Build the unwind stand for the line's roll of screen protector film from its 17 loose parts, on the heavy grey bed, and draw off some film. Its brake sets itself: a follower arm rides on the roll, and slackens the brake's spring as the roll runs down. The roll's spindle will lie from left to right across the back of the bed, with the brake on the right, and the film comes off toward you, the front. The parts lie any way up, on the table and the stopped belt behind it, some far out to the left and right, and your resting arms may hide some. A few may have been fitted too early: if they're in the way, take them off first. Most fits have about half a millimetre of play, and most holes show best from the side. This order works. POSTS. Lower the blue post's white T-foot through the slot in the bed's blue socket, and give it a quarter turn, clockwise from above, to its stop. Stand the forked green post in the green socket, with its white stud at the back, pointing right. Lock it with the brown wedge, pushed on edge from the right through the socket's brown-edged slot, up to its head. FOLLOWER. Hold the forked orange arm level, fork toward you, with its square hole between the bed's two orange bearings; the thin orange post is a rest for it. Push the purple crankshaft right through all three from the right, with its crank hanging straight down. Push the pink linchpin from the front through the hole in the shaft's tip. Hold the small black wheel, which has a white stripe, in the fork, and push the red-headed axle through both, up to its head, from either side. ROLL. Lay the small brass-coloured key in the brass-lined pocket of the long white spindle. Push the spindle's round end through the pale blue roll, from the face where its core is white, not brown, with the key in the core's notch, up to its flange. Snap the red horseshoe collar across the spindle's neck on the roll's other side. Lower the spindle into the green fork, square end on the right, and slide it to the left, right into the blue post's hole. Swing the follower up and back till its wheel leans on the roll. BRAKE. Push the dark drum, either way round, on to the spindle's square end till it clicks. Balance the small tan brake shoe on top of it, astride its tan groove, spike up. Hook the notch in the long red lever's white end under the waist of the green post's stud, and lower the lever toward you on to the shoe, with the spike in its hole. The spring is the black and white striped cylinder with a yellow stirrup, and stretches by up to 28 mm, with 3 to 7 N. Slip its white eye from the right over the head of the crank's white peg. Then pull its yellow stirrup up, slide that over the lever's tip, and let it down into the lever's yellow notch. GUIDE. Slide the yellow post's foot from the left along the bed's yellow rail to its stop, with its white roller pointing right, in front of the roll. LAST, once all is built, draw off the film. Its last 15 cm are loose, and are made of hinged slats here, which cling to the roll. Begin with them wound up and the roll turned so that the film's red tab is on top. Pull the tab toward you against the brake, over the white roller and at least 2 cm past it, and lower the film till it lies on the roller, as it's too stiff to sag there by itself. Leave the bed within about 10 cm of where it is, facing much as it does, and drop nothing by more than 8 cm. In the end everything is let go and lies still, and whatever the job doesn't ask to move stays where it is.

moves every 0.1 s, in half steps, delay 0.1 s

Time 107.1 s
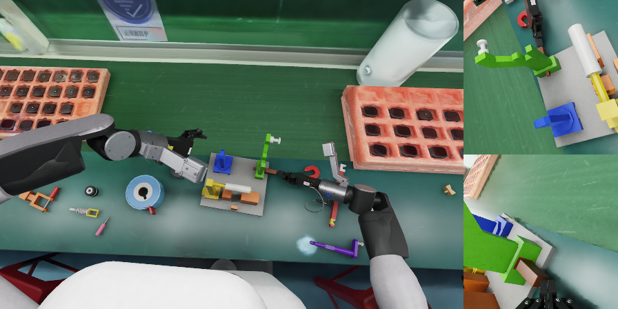C571 R539704309419543539556575534000e592645209 L478663314552582526464548420066e375588258

L499518490492496500500e502508504
L496556464470486502500e504530508
L492598426446476501500e509554509
L494616398432472502500e510570505
L497604390434474502500e510570501
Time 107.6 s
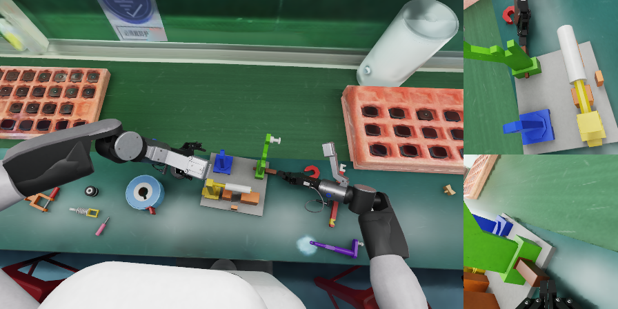C571 R539704309419544539556575534000e592645209 L477675304549587510474525407066e376593259

L501566420454482501500e508550498
L500530462480492501500e504522498
L502508492
hold
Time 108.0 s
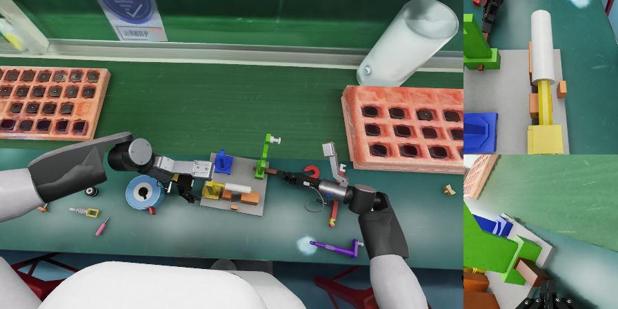C571 R539704309419544539556575534000e592645209 L477687291547588492484500401066e378602259

hold
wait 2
L504502498e502508500
L516506495500504500500e508528500
L530512492502506500500e516554499
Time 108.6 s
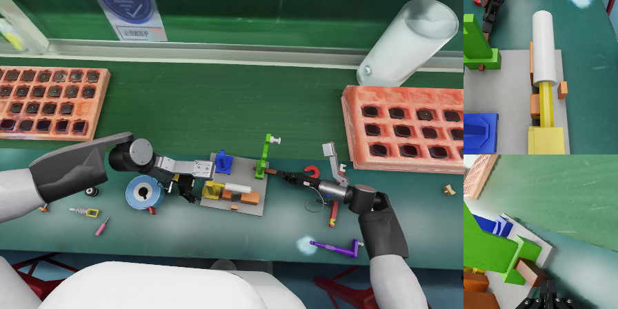C571 R539704309419544539556575534000e592645209 L478687291547588492483500401066e378604259

L538516492e520572493
L535516490e521578485
L528514494498496498500e519570479
L518510497498494498500e513546483
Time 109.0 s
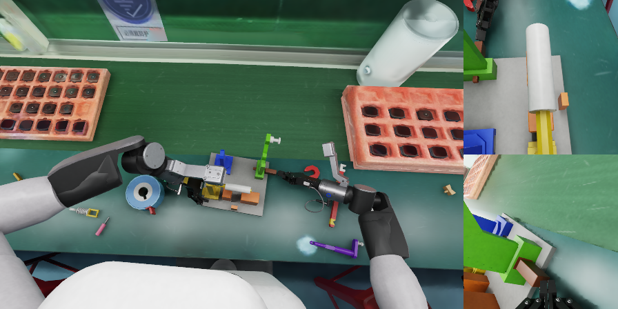C571 R539704309419544539556575534000e592645209 L484690290547588492481501402066e381615258

L508506498e505520490
hold
hold
hold
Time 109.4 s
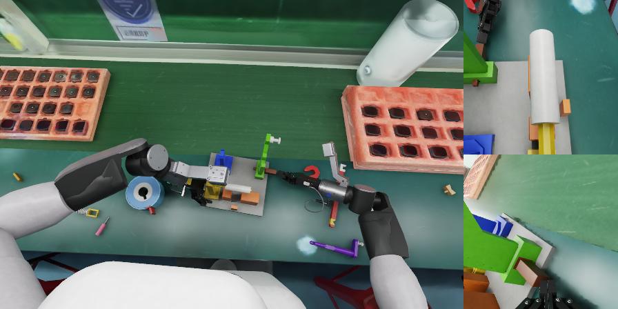C571 R539704309419544539556575534000e592645209 L485691290548588492483500401066e383621256

hold
L500504502500500500473
L502506500500500500473
L504508500500500500482
L506508500
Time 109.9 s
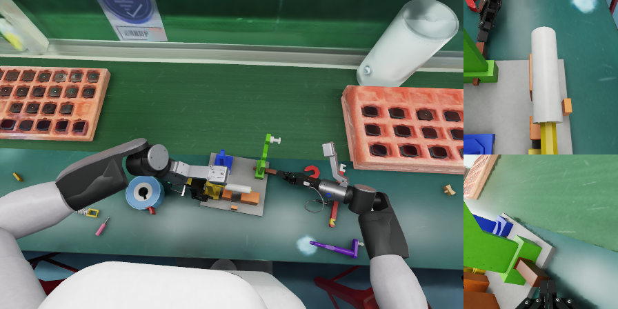C571 R539704309419544539556575534000e592645209 L485691290547588492484500401042e383621256

L506510498
L504508498
L502508498500500500489
L504508498500500500489
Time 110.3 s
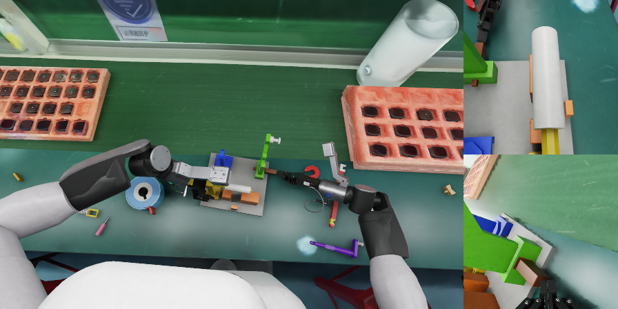C571 R539704309419544539556575534000e592645209 L486693290547588493484500401038e384622256

L504508498500500500493
L504506498
hold
hold
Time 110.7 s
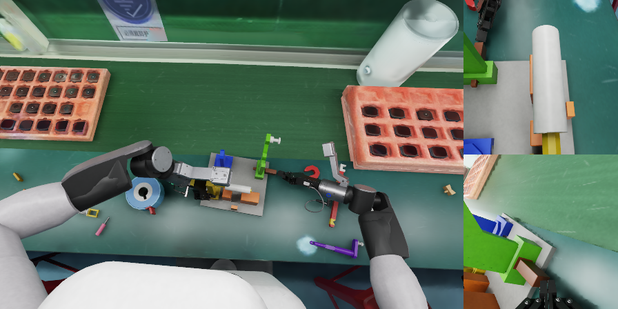C571 R539704309419544539556575534000e592645209 L487694290547588493484501401029e384622257

hold
L500502498500500500477
L500502498500500500477
L500500498500502500487
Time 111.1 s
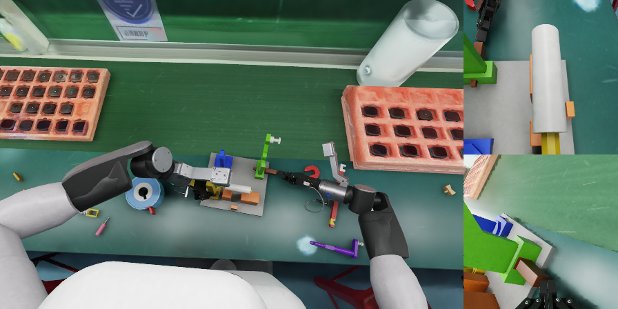C571 R539704309419544539556575534000e592645209 L487694290547588493484501401020e384622256

L500500498500502500488
L500500498500500500488
L500500498500500500488
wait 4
L492500500
L484500501
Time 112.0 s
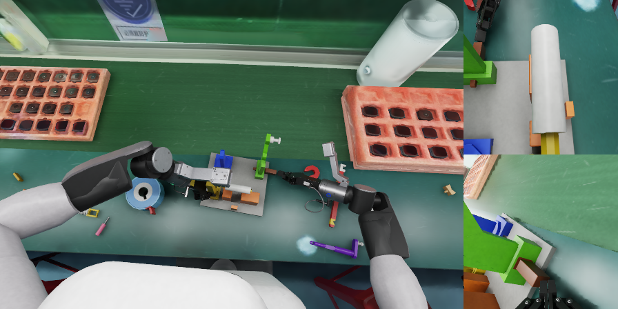C571 R539704309419544539556575534000e592645209 L487694290547588493483501401020e384622256

L480500503
L478502505498498498490
L478502505500498496490
L478502505
